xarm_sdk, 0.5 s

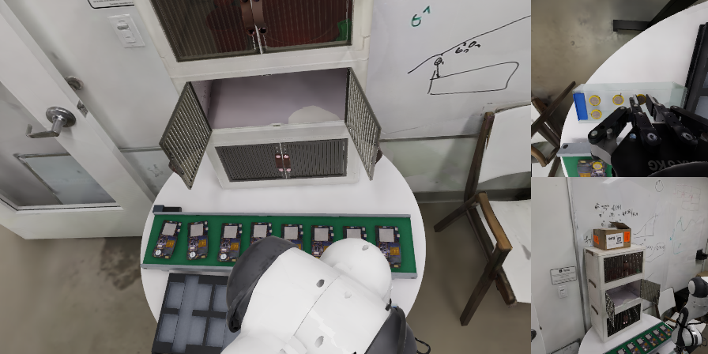R 402 -218 54, 0 0 -100, -6 100 0, 20. Camera 166 -185 1166, 50 20 -84, 14 -98 -15
arm.set_servo_cartesian([401.9, -218.1, 54.0, -180.0, 0.0, -176.6])
arm.set_gripper_position(192)

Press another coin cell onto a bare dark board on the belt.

arm.set_servo_cartesian([416.6, -195.2, 95.6, -179.9, 0.1, -166.8])
arm.set_gripper_position(0)
